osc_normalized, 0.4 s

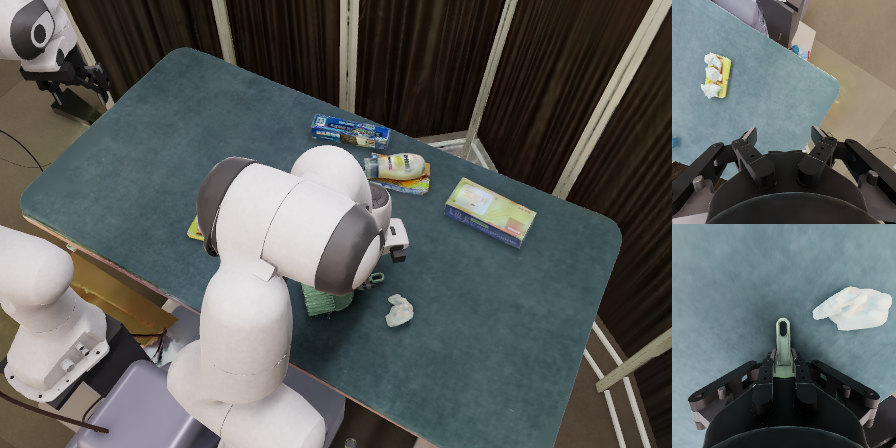R 413 -239 30, -1 1 -100, -75 -66 0, 21. L 386 443 282, 0 1 -100, -48 88 1, 84. Camera -131 -466 1179, 47 25 -84, 48 -88 1

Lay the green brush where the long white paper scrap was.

[-0.001, -0.005, -0.004, 0.000, 0.000, 0.000, 1.00, 0.000, 0.000, 0.000, 0.000, 0.000, 0.000, -0.99]
